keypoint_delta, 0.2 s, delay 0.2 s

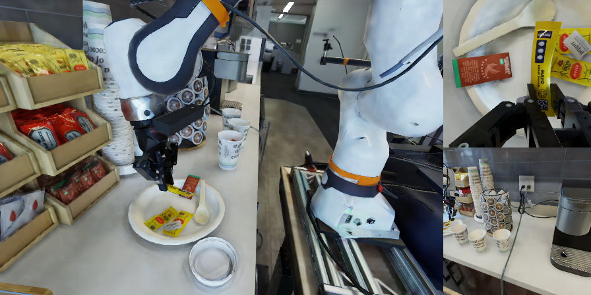R -107 329 423, 23 97 -9, -39 0 -92, 22. Camera 393, 4 46 89, 100 -9 0

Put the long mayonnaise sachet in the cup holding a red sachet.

R499448528471502517481507562
